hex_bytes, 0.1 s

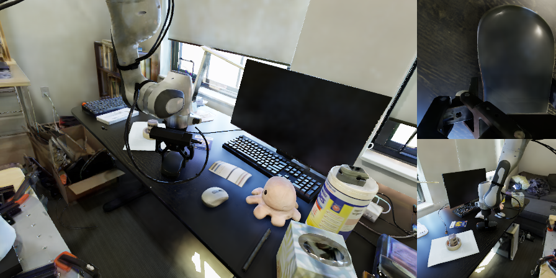R -71 472 681, 0 100 0, -99 0 17, 80. Camera 491, 6 45 89, 99 -13 0

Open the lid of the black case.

7FD8007D2800800800190
